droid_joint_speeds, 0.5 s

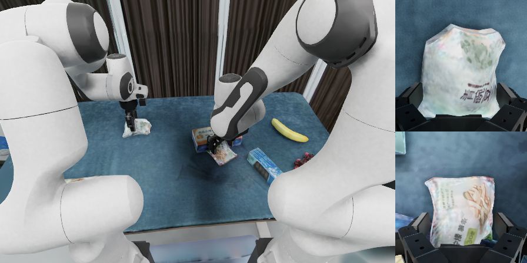R joints -13 15 30 -147 -22 159 142, 414 -93 42, 0 -1 -100, -49 87 -1, 76. L joints 13 29 -9 -120 8 148 40, 580 299 34, 0 0 -100, -100 -8 0, 85. Camera -205 21 749, 71 -1 -70, -2 -100 0

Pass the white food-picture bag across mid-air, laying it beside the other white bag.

[0.03, 0.02, -0.03, 0.00, -0.03, 0.02, 0.02, 0.10, 0.03, -0.24, -0.04, -0.01, -0.07, -0.23, 0.05, 0.00]
